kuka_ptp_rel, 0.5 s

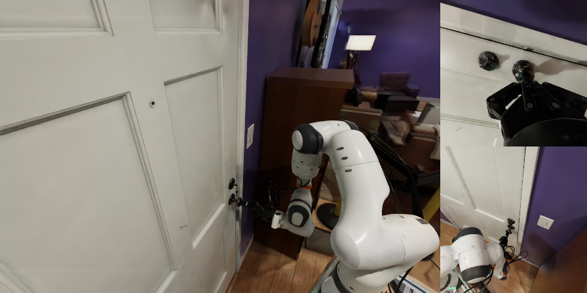R joints -29 47 1 -141 128 84 70, 520 -31 -184, 92 40 1, 11 -22 -97, 5. Camera 20 498 609, 68 -53 -51, -63 -78 -3

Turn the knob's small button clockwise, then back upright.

PTP_REL {A1 2.33, A2 0.38, A3 -1.88, A4 0.24, A5 0.72, A6 -1.41, A7 -31.21}
GRIP(0.0)
